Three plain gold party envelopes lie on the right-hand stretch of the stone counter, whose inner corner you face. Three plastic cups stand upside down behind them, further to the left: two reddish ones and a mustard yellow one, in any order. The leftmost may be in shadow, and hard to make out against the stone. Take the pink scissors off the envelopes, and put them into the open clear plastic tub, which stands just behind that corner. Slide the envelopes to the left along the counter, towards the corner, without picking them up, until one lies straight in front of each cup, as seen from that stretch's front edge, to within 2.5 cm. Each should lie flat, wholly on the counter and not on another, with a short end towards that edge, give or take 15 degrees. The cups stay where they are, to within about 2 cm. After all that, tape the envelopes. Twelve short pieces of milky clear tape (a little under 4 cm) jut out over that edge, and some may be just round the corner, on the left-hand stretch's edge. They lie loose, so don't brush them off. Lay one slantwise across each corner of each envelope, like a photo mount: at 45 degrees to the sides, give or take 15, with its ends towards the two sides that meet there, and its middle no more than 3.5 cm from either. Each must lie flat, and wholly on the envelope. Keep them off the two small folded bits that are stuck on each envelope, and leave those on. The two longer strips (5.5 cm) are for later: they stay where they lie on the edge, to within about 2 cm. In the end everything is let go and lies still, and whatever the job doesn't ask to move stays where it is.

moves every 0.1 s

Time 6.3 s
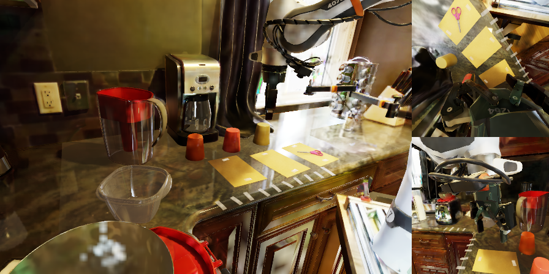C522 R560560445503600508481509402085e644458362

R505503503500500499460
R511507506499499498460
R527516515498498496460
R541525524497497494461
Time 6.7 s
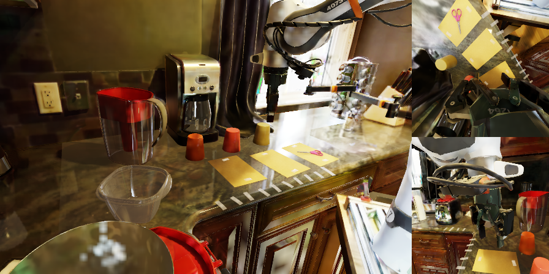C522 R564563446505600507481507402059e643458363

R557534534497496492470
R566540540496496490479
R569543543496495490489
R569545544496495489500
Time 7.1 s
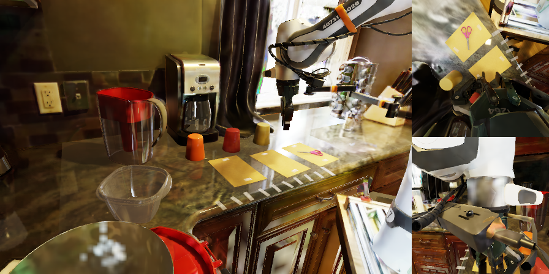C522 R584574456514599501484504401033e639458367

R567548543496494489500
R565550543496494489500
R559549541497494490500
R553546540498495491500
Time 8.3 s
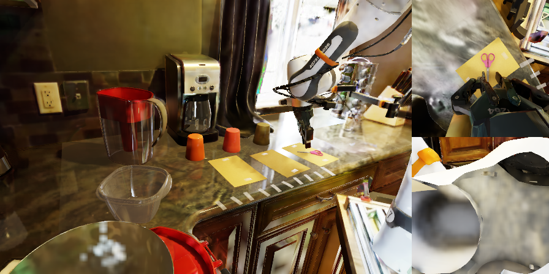C522 R613597472528596497491500400033e624461384

R500499505
R500500503
hold
hold
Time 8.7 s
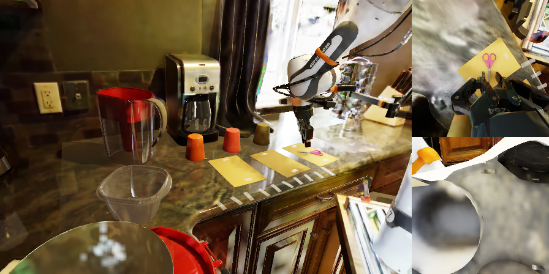C522 R613596473527596498492500400033e624461384

hold
hold
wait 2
R499502500
R498505500
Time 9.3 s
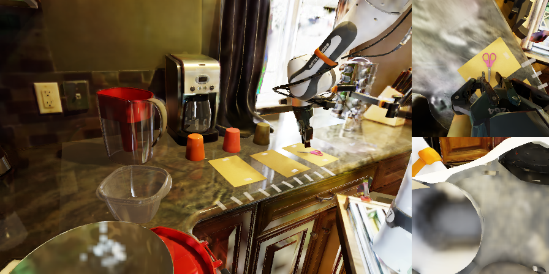C522 R613597473527596498491500400033e623461384

R498507501
R497509500
R496510500500499500500
R495510500
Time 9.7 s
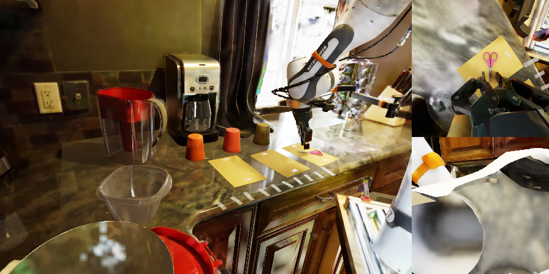C522 R612599474527596498491500400033e621462385

R496510499
R496510498500499501500
R496510498
R496510497
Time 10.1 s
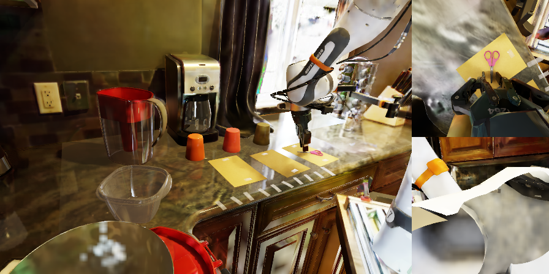C522 R612602474526596498492500400033e619463387

R497510496
R497510496
R497510496
R497509495
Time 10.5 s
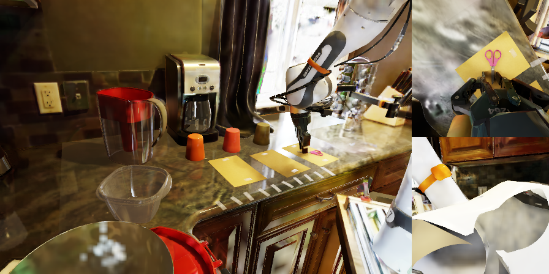C522 R612604474526596498492501400033e618464388

R497509495
R497509495
R497511495
R497511495
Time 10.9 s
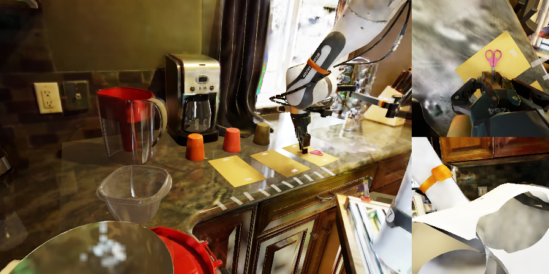C522 R612605475526596498492500400033e618464389

R497511495
R497511495
R497511495
R497511495
R497511495
R497511495
R497511495
R497510495499499500491
R497510495499499500491
R497510495499500500469
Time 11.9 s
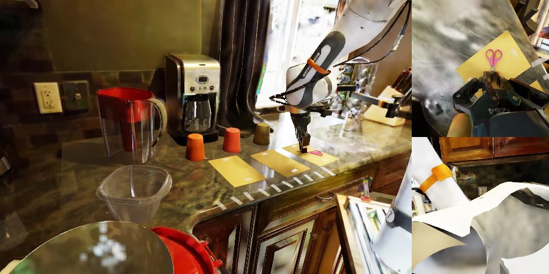C522 R612604475526597498492500400023e618464389

R498511494499500500476
R498511493499500500479
R499511493499500499489
R499511493499500499492
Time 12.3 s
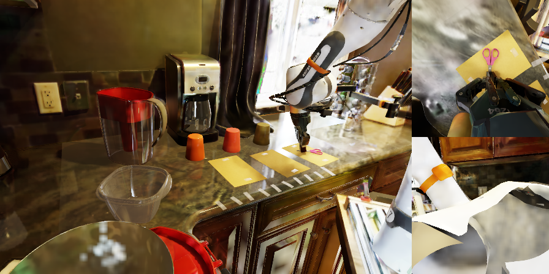C522 R611604475525597498492500400008e618464389

R499511493499500499493
R499511493499500499493
R499511493
R499511493
R499511493
R499511493
R499504493
R499497493
R495476490
R491456488
R469448474
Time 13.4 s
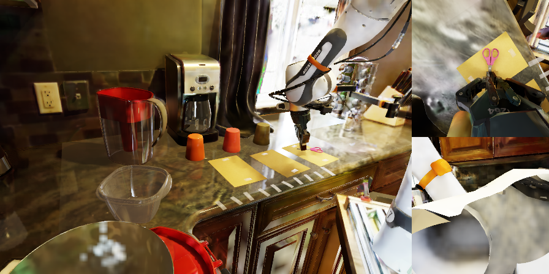C522 R610600475526597498493499400008e619463387

R447448460
R431456447
R425465440
R427472439
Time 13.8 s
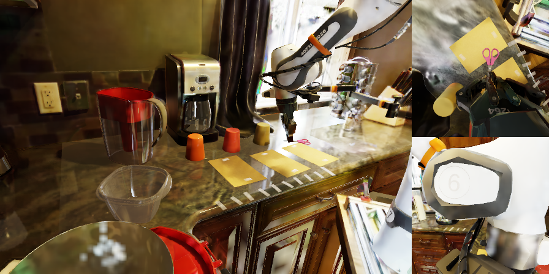C522 R588589463524597498494499400008e625460378

R430475440
R432476441501507499493
R431475443502513501493
R430475445503519502493
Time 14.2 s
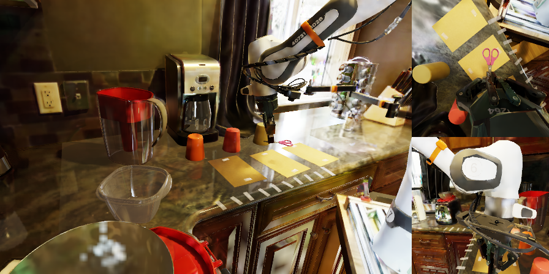C522 R565583447523597498488500401008e623459374

R430476446503523503493
R429481446503525503493
R429486446503526502493
R428492447503526502493
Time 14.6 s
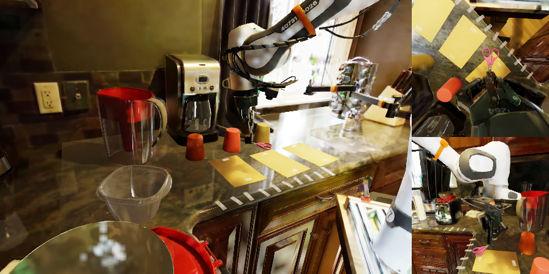C522 R541578431515599496466502406008e620459372

R427496448503526501493
R425498449503526501493
R423499450503527502493
R422499450503527502493
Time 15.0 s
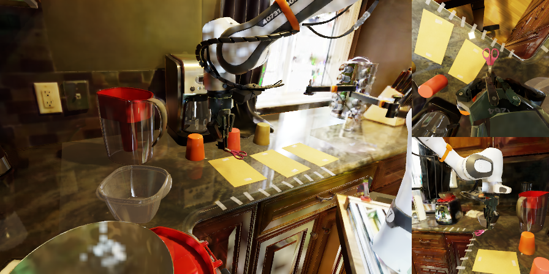C522 R521577418511599496446502416008e612461372

R421499451503527503493
R420500451504527503493
R419500451504527503493
R418500450504527503493
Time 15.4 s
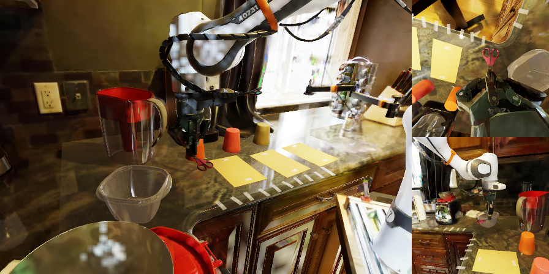C522 R494576401504600497424501435008e599466371

R417500450504526503493
R423500454503522503493
R429500458503517501493
R447500470502511499493
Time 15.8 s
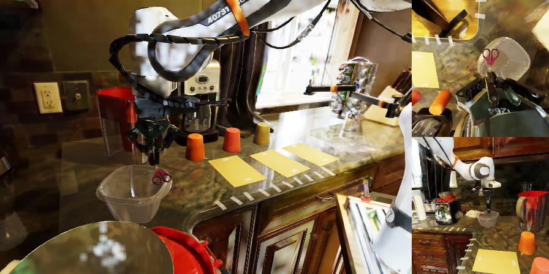C522 R471576387498600499413498451008e586473369

R462500479501507498493
R479499490501505497493
R491497496501504497493
R499496497501503497493
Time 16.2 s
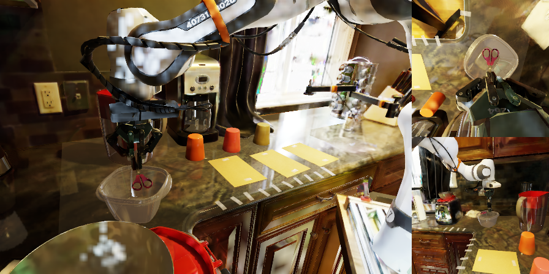C522 R463577384498600499412498453008e579478368

R503495497501502497493
R505495497501502497493
R505496497501502497493
R504497497501502497493
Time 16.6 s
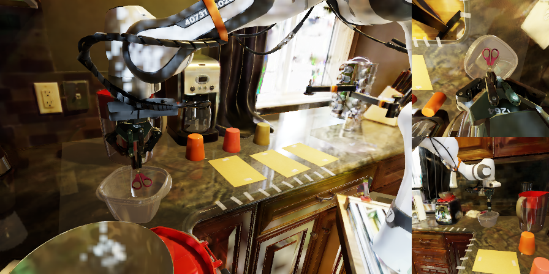C522 R464577384499600499411499455008e579478368

R503498498
hold
hold
hold
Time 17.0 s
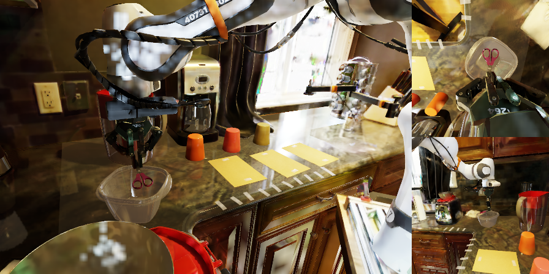C522 R464576383501600499410500456008e579478368

hold
hold
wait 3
R499505500
R498510501
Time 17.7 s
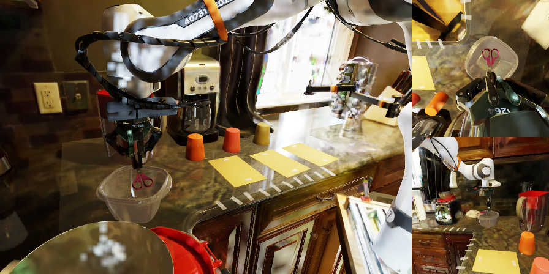C522 R464577383501600500410501456008e578479368

R496524502
R494537504
R492547504
R493552504
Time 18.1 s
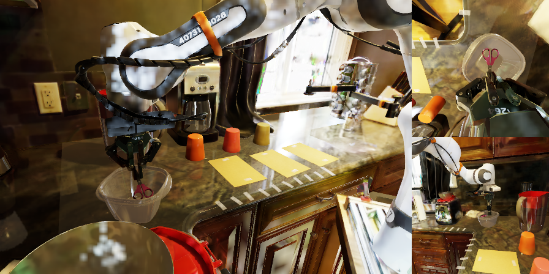C522 R463586383503600500411502455008e575482368

R495543504
R497532504
R499517504
R499507504500500503493
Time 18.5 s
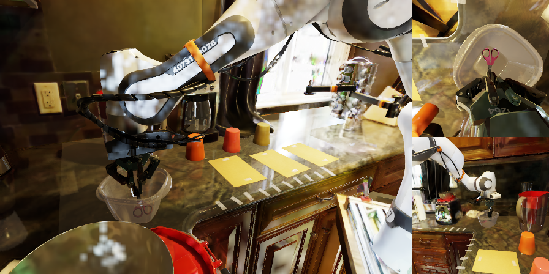C522 R463596383503600500411503455008e571486368

R500502503500500503493
R500501503500500503493
R501501503500500503519
R502501503500500503519
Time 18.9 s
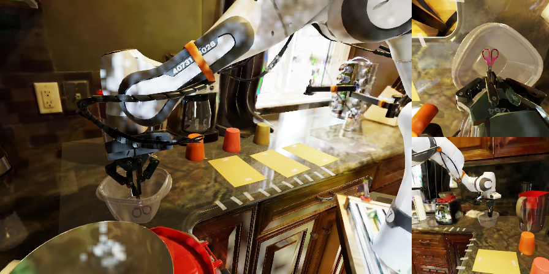C522 R462597383503600500411502455008e571486368

R502501503500500502518
R503501503500500502509
R503500503
R504499502
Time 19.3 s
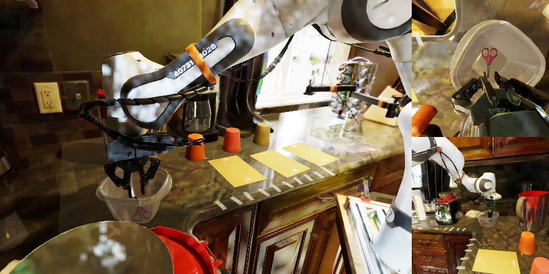C522 R462598384501600500410501455026e571486368

R504497502
R503496501
R502496500
R501497499
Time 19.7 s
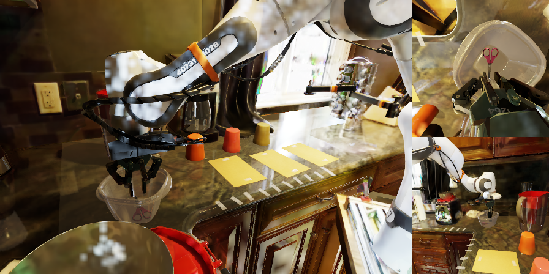C522 R463597384500600500410501456026e572485369

hold
R500494499
R499488499
R500466500
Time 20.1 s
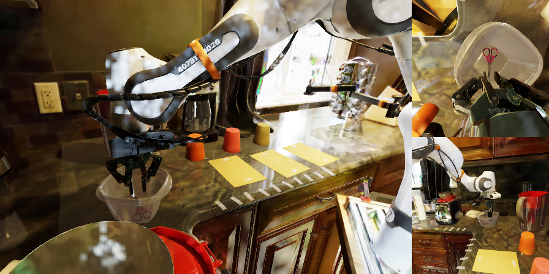C522 R462595384500600501410500455026e573483368

R501447500
R519440511
R535441523
R557461537499500498492
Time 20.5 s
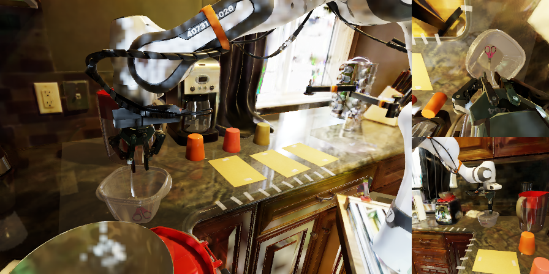C522 R464581387499600501411499455026e579478368

R574481546499500498492
R584497549498500498494
R586504548
R584513545498500502500
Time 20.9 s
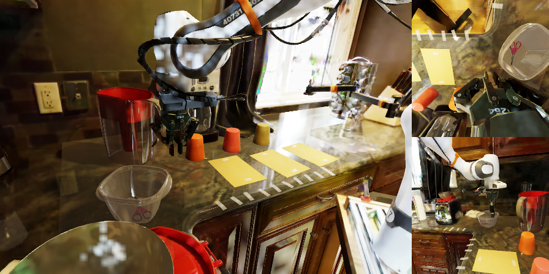C522 R489577405501600500410501456018e595467371

R581518543498500503500
R579523541498501503500
R576525541498501503500
R573526541498501503500
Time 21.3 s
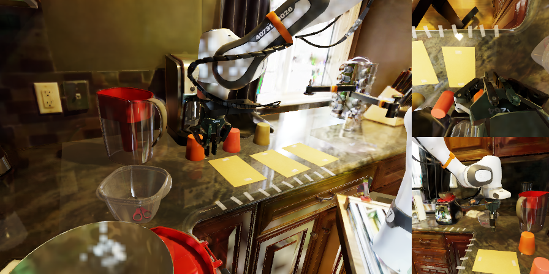C522 R514585420500600500410500457018e608462373

R571525542499500503500
R569525543499500504500
R568524544499501504500
R561525541499501503500
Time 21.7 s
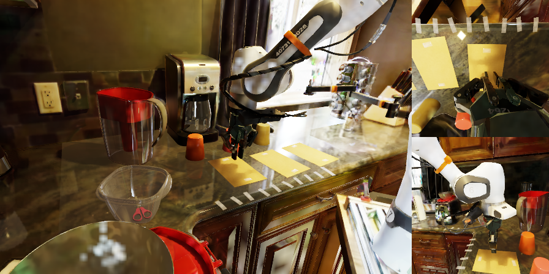C522 R538594434499600499410498457018e615461375

R553526537
R534522527
R518519519
R503515512
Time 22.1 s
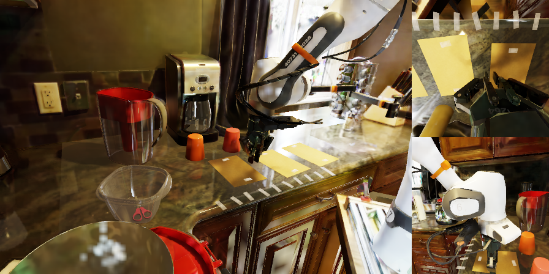C522 R552601440497600498410497458018e617460377

R495514509
R492512509
R492510509
R492508509
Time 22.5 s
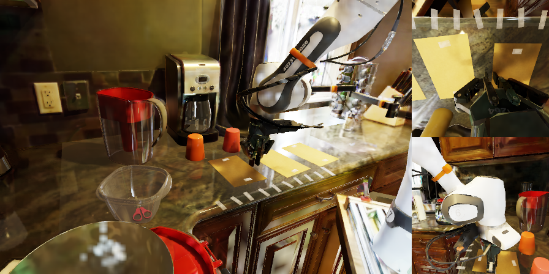C522 R553604440497600498410497457018e615461378

R491506509
R491505508
R491506508
R491505508
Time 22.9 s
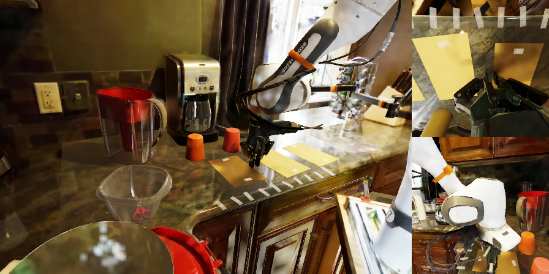C522 R553605440497600498410497457018e615461378

R491504508
R491503508
R491503508
R491503507
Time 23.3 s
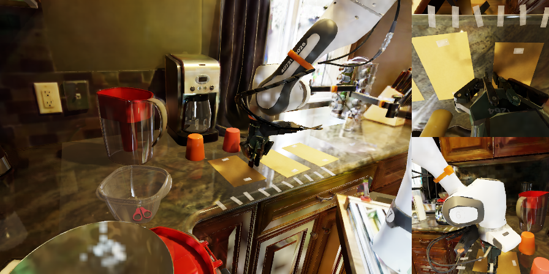C522 R552605441497600498410496457018e614461378

R493503507
R495504505
R497504502
R499504501
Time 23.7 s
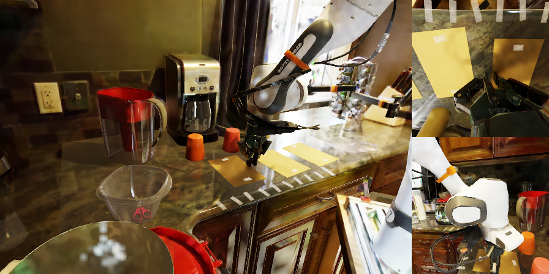C522 R551605442496600498410496458018e613462379

R499503500
R499503500
R496504499
R493504497500499500500
R486504494
R481504490500498499500
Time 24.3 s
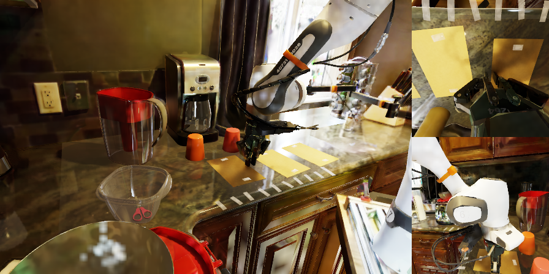C522 R549605442496600499410496457018e612462379

R476504487
R475505485
R475505484499500499500
R476504484
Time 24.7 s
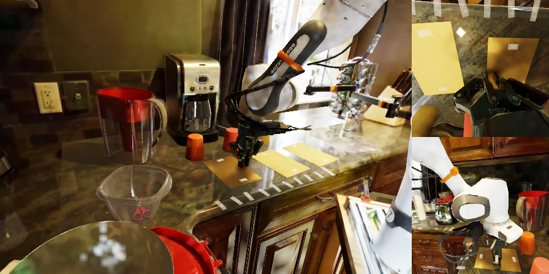C522 R542605440495600499411495454018e609463379

R476504483
R477505482
R477504482498502498500
R477504482498502498500
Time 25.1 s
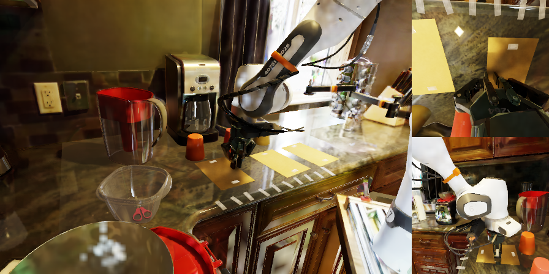C522 R535605437495600499412495453018e606464379

R478504481498502498500
R478504481498502497500
R482504483498502497500
R485504485498502497500
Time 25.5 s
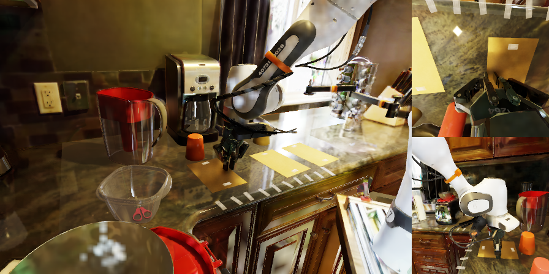C522 R528605433494600499412495453018e603465378

R492498488498503497500
R497492491498503497500
R506485495499500497500
R514478500499496497500
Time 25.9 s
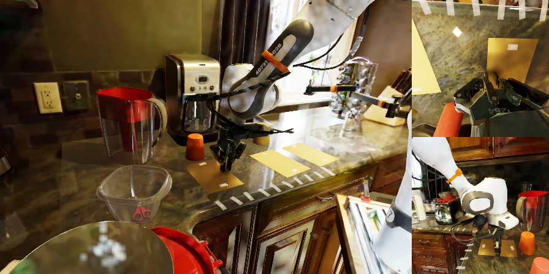C522 R526605432495600499411495454018e602465378

R535478511499494498500
R554480520499492498500
R578483530500494498500
R593486533500496499500
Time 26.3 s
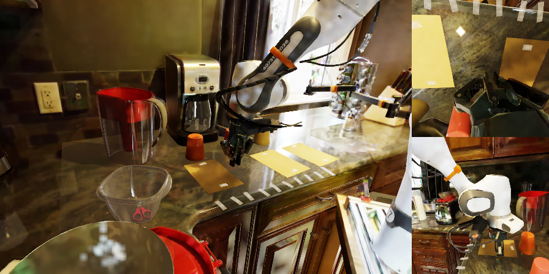C522 R538603439497600498414496449018e608463379

R599487532
R598487530
R594487529
R591488528
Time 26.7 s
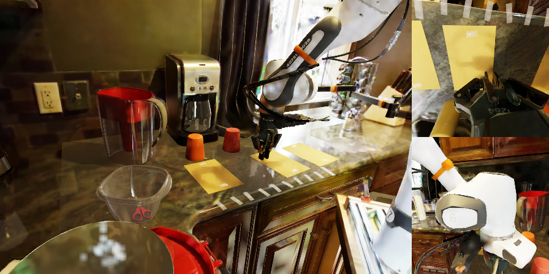C522 R567602452498600497414497448018e619461379

R582490525
R575492522
R555498514
R539503508
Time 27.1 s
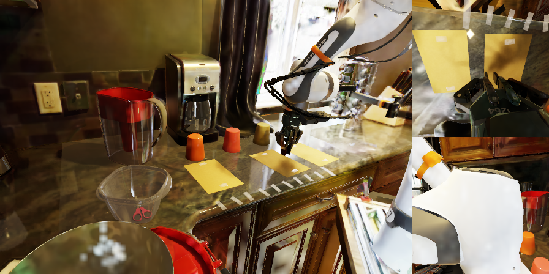C522 R589602461497600498415496448018e625460380

R521506500
R509508496
R503508495
R502507496
